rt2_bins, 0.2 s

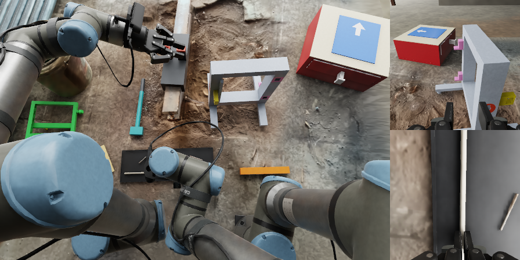R 213 43 19, 0 0 -100, 99 11 0, 6. L 581 46 270, 1 -91 -41, -100 -1 2, 32. Camera 159 -57 831, 27 6 -96, 8 -100 -4

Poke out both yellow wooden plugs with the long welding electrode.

0 128 129 127 128 128 128 201 128 128 128 128 128 128 162
